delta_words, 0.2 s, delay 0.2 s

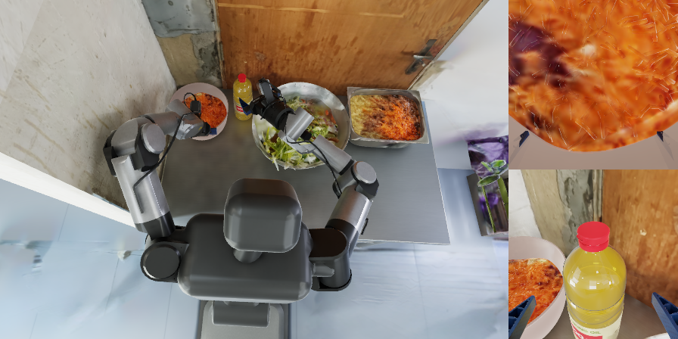R 3 920 658, -54 37 76, 82 0 58, 100. L -222 1071 553, -2 95 31, 100 1 4, 101. Camera 1164, 1 94 34, 100 -1 0

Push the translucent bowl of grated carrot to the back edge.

R right 0 tipaway 0 open 1 L left 1 up 2 away 40 tipaway 4
